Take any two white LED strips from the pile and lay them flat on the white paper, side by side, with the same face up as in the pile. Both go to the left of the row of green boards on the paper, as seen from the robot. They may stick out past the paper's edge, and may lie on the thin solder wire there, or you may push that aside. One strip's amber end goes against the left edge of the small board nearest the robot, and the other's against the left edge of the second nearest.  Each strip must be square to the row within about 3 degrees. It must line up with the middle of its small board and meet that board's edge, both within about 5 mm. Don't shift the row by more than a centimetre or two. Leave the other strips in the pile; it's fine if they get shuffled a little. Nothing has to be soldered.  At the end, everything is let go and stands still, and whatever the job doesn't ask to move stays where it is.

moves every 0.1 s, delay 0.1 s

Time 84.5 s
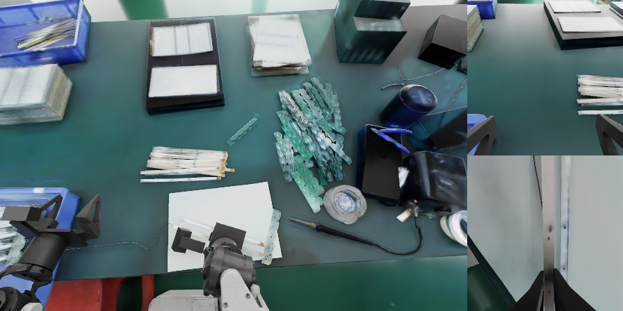C565 R493647258489596525528479594008e526620143 L414624281504535594600497497089e417613122

R498497499
R498496500
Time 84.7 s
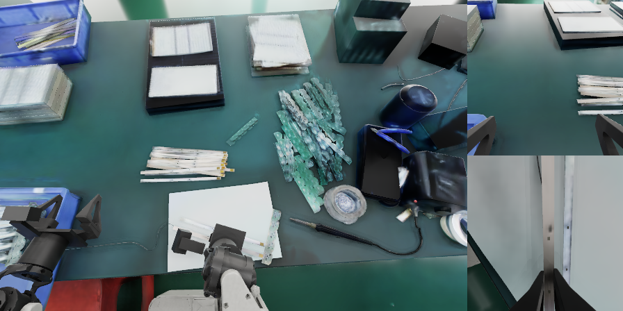C565 R493647258489596524528480594008e526620143 L414624281504535594600497497089e417613122

R499496500
R500497500
R500498500
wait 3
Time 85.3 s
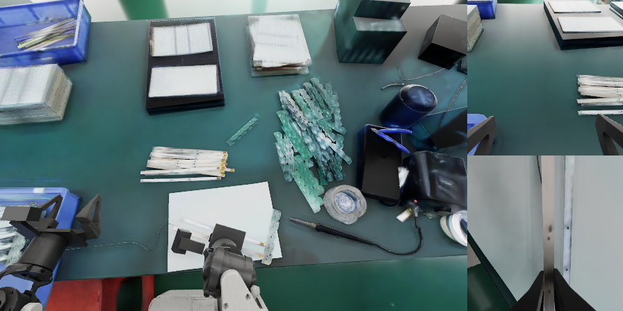C565 R493647258489596525528479594008e526620143 L414624281504535594600497497089e417613122

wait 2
R500506500
R500511500
R500510499
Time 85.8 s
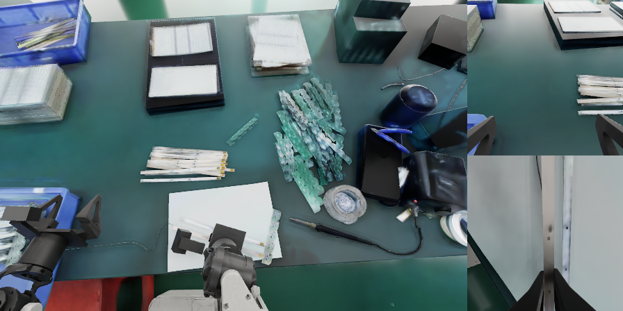C565 R493648258489596526528478593008e525620142 L414624281504535594600497497089e417613122

R499511498
R499510499
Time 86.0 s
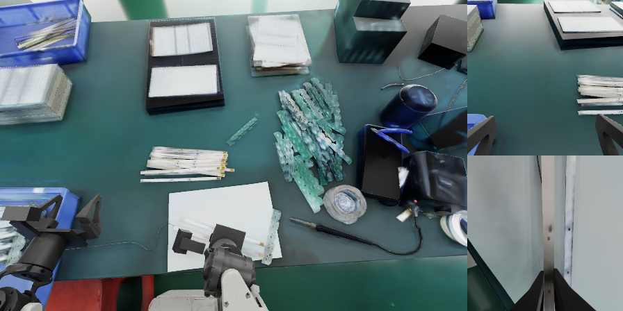C565 R493649258489596525528479594008e525620142 L414624281504535594600497497089e417613122

R500510499
R500509498
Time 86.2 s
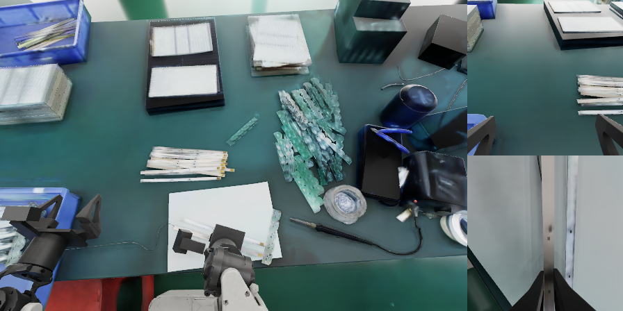C565 R493651258489596525528479594008e525620142 L414624281504535594600497497089e417613122

R500508499
R500509499
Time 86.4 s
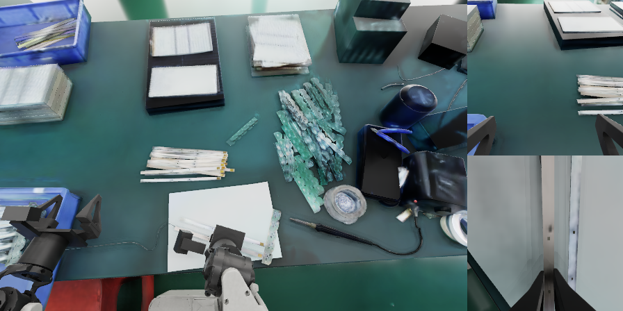C565 R493652258489596525528479594008e525620141 L414624281504535594600497497089e417613122

R500508499
R500506498
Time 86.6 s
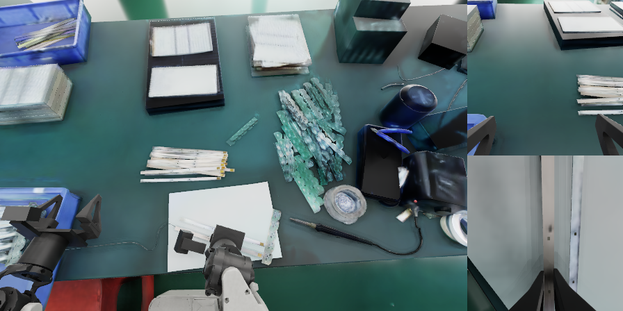C565 R493653258489596525528479594008e525620141 L414624281504535594600497497089e417613122

R499503499
R500502499
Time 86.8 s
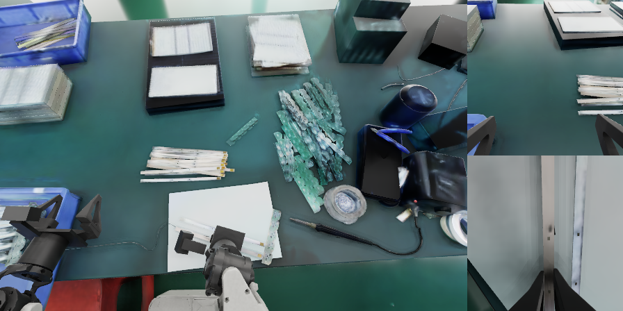C565 R493654258489596525528479594008e525620141 L414624281504535594600497497089e417613122

R500502499
R500502499
R500502499
hold
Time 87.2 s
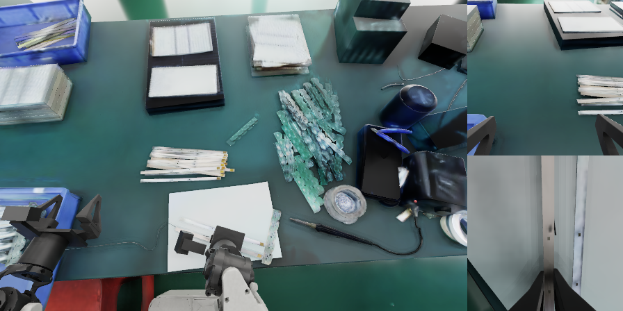C565 R493654258489596525528479594008e525620141 L414624281504535594600497497089e417613122

hold
hold
R500500500500499500517
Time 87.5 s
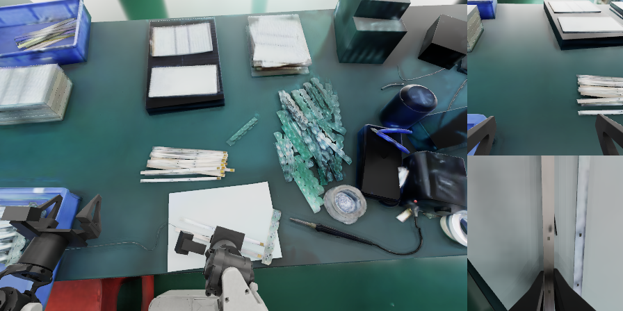C565 R493654258489596525528479594008e525620141 L414624281504535594600497497089e417613122

R500500500500499500517
R500500500500500500511
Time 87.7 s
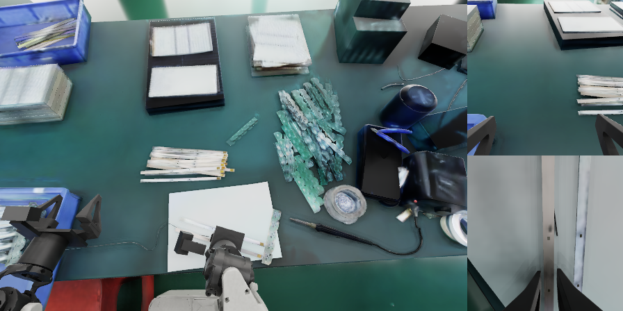C565 R493654258489596526528478593023e525620141 L414624281504535594600497497089e417613122

hold
hold
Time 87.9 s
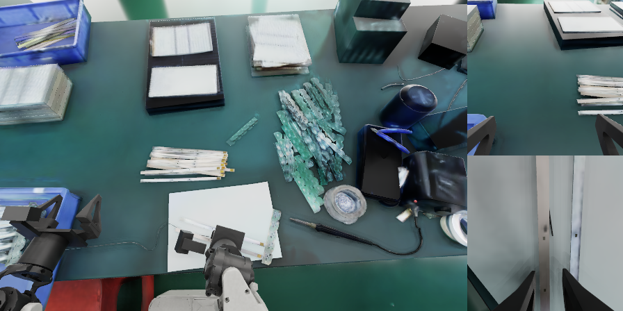C565 R493654258489596526528478593024e525620141 L414624281504535594600497497089e417613122

hold
R500497500
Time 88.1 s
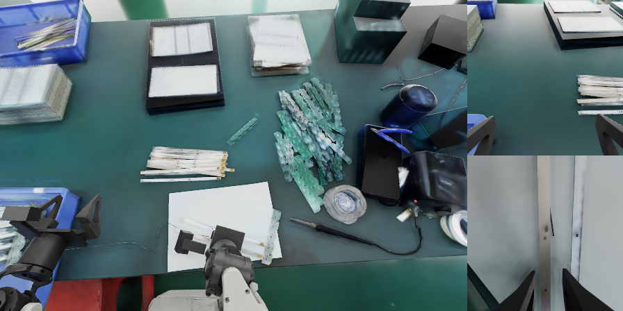C565 R493654258489596526528478593024e525620141 L414624281504535594600497497089e417613122

R500493501
R501483503500500500540
